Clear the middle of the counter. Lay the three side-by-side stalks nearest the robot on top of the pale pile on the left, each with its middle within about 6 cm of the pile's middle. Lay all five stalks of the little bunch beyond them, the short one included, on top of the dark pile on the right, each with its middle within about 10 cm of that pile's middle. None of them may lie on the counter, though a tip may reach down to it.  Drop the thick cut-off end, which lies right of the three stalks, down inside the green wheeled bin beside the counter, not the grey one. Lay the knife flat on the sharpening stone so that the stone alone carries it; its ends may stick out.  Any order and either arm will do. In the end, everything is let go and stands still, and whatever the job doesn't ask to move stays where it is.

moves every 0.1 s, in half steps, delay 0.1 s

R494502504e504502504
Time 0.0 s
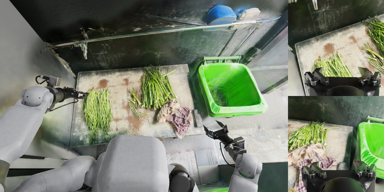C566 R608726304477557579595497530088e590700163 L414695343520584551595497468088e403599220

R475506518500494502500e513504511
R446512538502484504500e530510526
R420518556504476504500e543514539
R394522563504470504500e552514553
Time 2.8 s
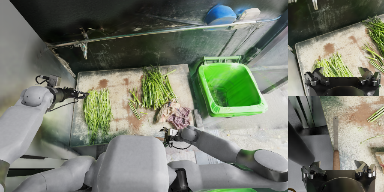C566 R530771287450586506513501599088e621647238 L414695343520584551595497468088e403599220

hold
R498504496500502498460
R495506492500502496460
R491508493500500498460
R492508499500500500479
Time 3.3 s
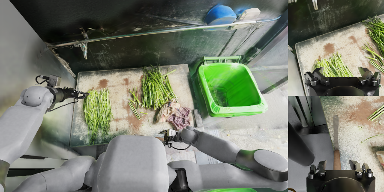C566 R530772286452587506514501599048e622649238 L414695343520584551595497468088e403599220

R492512501500500500491
R492516503
R492516503
R494516502
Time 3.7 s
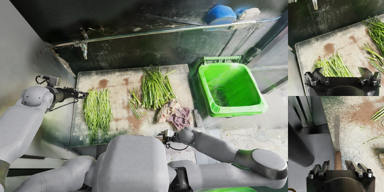C566 R528775286452587506513501599039e623653238 L414695343520584551595497468088e403599220

R496510502500502500461
R500504502500502500461
R502502502500500500473
R502502500500500500482
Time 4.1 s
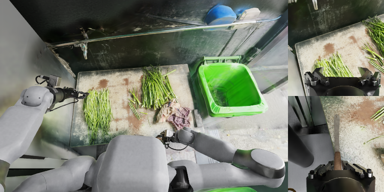C566 R527776286452587506514500599019e624656239 L414695343520584551595497468088e403599220

R502500500500500500482
R502500500500500500482
R502488502
R500476500
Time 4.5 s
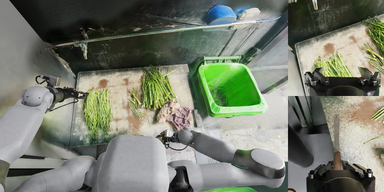C566 R528775287452587507514500599019e623653238 L414695343520584551595497468088e403599220

R498448500
R496424496
R498414500
R498414500
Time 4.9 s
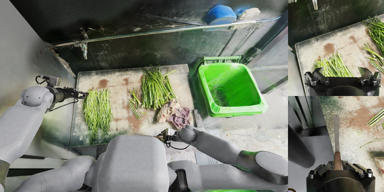C566 R528762286451587506514501599019e620643235 L414695343520584551595497468088e403599220

R498450500
R498484500
R498498496
hold
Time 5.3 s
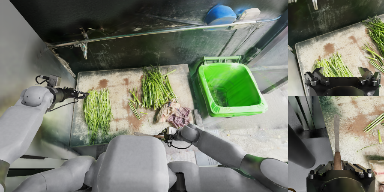C566 R528756287452587507514500599019e616635231 L414695343520584551595497468088e403599220

hold
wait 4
R507500510500506500490e500500496
R529500540502522500490e501500484
R568498582504544498490e500502468
